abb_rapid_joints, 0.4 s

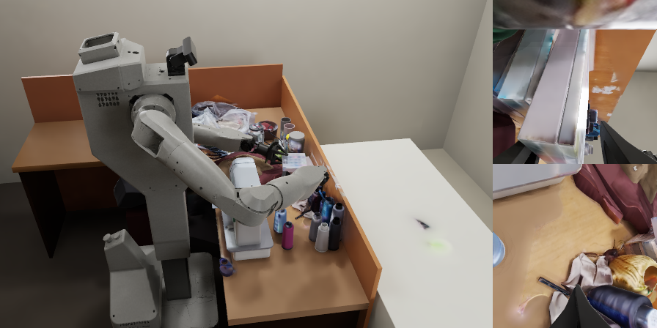R joints -64 -46 86 86 -2 38 58, 554 -90 173, -23 60 -77, 41 78 48, 0. L joints -7 34 -10 -91 116 24 5, 591 259 108, 82 -55 -15, 12 -9 99, 48. Camera 115 -1531 1334, 13 82 -56, 99 -15 0
T_ROB_R: MoveAbsJ [-64.0,-45.6,85.6,86.3,-2.2,37.9,57.6], vmax, fine, tool0;
T_ROB_R: g_MoveTo 0.0;
T_ROB_L: MoveAbsJ [-7.2,34.1,-10.1,-90.5,116.3,24.0,5.3], vmax, fine, tool0;
T_ROB_L: g_MoveTo 48.2;

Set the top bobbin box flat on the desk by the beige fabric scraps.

T_ROB_L: MoveAbsJ [-7.2,34.2,-10.2,-90.4,116.4,23.9,5.1], vmax, fine, tool0;
T_ROB_L: g_MoveTo 21.2;
